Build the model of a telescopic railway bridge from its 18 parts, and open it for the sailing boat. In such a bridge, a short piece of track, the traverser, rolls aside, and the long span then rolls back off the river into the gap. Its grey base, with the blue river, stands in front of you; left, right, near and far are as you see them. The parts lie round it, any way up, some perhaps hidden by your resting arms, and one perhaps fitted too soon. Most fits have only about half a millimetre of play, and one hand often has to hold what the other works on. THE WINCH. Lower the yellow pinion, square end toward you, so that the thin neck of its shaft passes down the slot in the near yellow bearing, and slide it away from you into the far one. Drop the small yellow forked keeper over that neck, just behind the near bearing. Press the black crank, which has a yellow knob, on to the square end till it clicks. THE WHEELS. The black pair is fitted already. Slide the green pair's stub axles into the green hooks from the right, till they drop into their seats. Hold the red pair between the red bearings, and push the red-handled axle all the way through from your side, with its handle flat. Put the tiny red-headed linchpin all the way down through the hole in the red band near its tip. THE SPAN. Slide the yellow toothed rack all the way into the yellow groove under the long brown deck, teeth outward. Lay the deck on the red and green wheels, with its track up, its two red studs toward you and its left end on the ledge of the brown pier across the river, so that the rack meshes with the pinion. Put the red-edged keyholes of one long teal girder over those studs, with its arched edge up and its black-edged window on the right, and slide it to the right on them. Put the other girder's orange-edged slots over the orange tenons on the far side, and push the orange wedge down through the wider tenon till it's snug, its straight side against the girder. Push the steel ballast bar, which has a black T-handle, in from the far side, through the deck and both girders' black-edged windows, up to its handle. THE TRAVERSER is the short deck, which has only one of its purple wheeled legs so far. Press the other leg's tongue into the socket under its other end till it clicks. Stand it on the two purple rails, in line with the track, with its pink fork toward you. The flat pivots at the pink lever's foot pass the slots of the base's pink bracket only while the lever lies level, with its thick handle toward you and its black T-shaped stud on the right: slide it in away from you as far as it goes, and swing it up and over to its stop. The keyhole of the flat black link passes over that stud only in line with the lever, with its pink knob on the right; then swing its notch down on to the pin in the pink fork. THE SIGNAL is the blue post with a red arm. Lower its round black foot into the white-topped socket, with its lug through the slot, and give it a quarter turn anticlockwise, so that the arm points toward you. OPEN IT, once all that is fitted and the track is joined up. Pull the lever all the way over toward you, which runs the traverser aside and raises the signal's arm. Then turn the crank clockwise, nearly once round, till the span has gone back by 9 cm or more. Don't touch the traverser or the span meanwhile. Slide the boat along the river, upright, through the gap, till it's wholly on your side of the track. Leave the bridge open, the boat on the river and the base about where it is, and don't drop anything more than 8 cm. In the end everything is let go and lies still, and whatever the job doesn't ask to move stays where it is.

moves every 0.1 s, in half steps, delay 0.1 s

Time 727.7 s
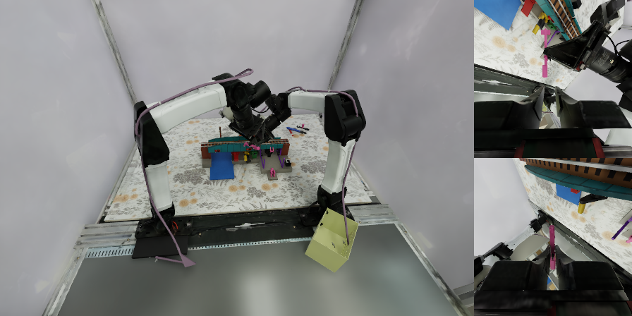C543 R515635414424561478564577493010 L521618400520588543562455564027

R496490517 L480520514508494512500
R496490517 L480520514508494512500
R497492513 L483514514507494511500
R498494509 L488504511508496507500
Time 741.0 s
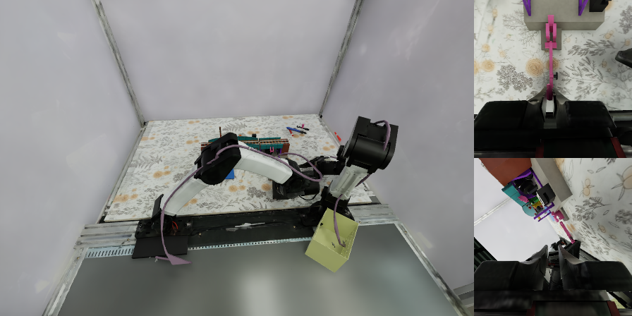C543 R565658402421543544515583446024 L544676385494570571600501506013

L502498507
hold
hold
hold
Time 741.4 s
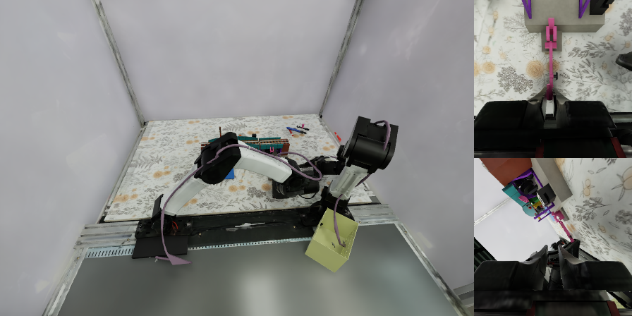C543 R565658402421543544515583446024 L544676386494570571600501507013

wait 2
L503498503
L500500506
L500500506
L499502504
hold
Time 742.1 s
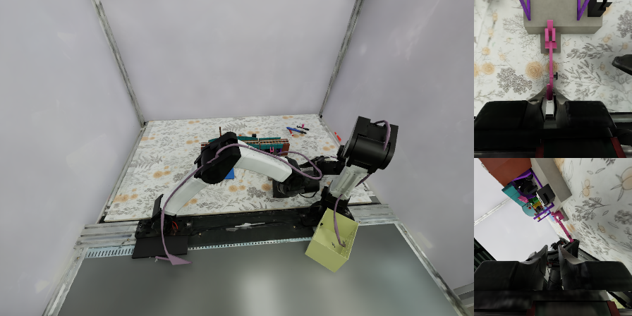C543 R565658402421543544516583446024 L544675386495570571600501507013

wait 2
L499504502
L499504504
L497504503
L497504503
L497504503
L499504504
L499504504
L500504503
L499504502
L500504503
L499504502
hold
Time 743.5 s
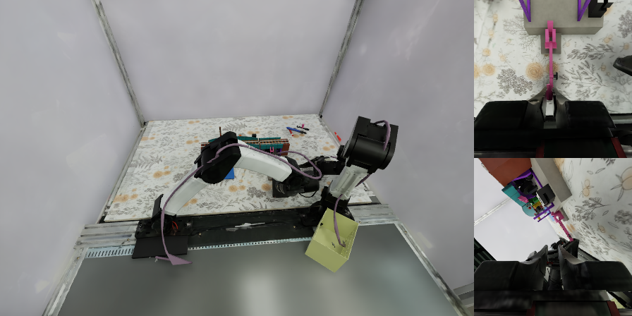C543 R565658402421543544516583446024 L544676387495570571600501507012

hold
L499500492
L499500492
L499500492
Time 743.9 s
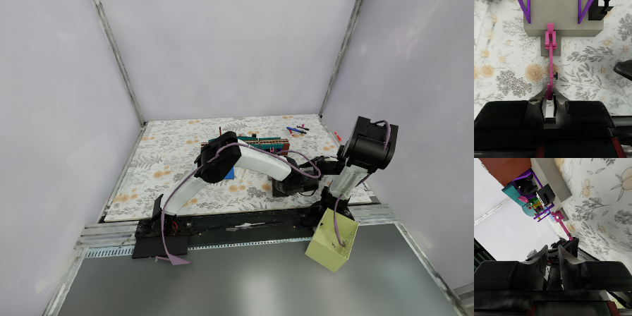C543 R565658402421543544516583446024 L544676388495570571600501507013

L499500492
L498500493
L497500495
L497500497
L497500497
L497500497
L497500497
L497500497
L497500497
hold
hold
L497500503
L498500506
L498498506
L498500506
L496500505
L496500505
L497500503
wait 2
L499498504
L499498507
L499498507
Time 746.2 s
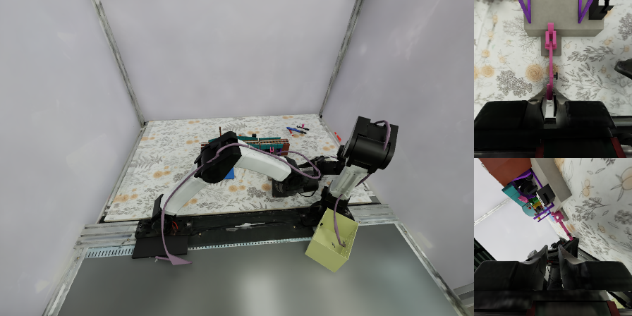C543 R565658402421543544516583446024 L544676388494570571600501507013

L500498506
L500498506
L500498506
L500498506
L500498506
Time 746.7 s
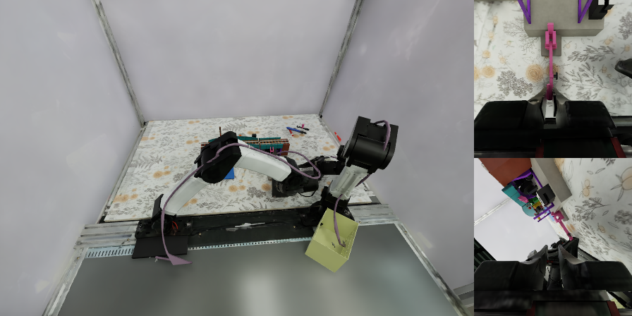C543 R565658402421543544516583446024 L544676388494570571600502506013

L500498506
hold
hold
hold
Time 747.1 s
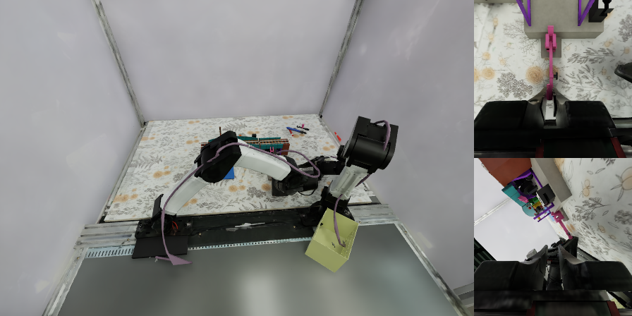C543 R565658402421543544516583446024 L544676389494570571600501507013

L501498496
L501498496
L501498496
L501498496
L501498496
L501498496
L501498496
L501498496
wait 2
L502498504
L502498510
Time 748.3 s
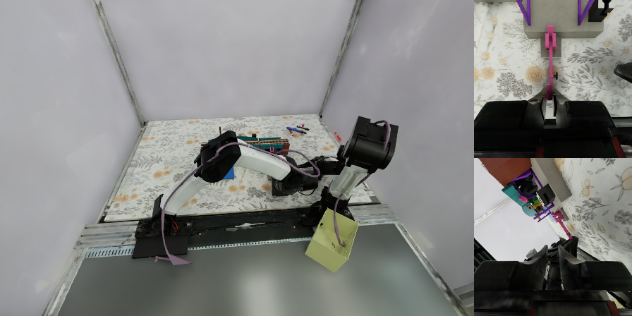C543 R565658402421543544516583446024 L544676389495570571600501506013

L501498508
L501498508
L499498507
L499498507
L499498507
L499498510
L499498507
L499498507
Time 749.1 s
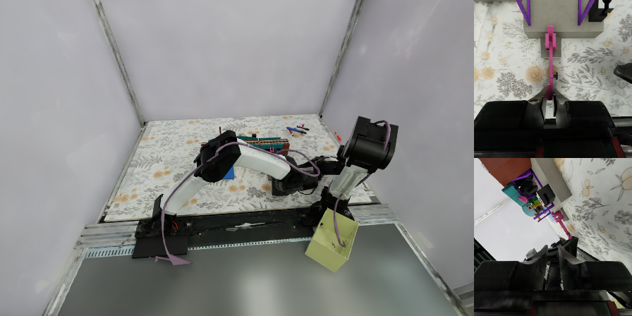C543 R565659402421543544516583446024 L544676389495571570600501506013

L500498506
L502498504
L502498504
hold
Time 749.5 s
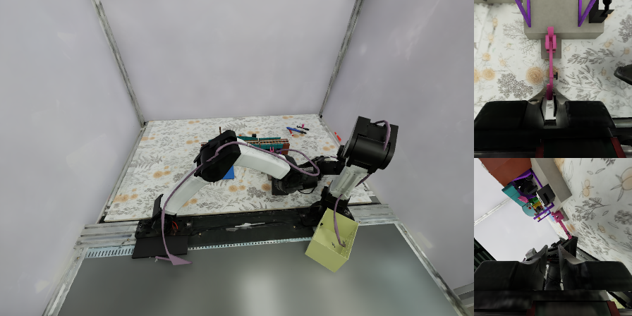C543 R565659402421543544516583446024 L544676390495571570600501506013

L502498507
L501498511
L501498511
L501498508
L502498504
L502498504
